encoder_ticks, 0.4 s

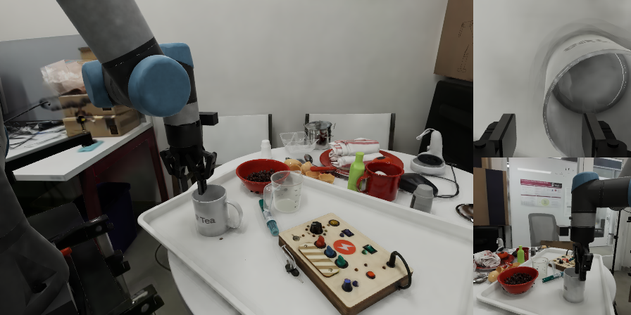R joints -182 -78 146 -158 -90 -29, 341 120 120, -1 0 -100, 45 -89 0, 40. Camera 90 -358 406, 58 71 -39, 75 -66 -8
-25,1164,3705,255,1022,1715,40

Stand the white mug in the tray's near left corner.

-12,1225,3695,202,1022,1726,40
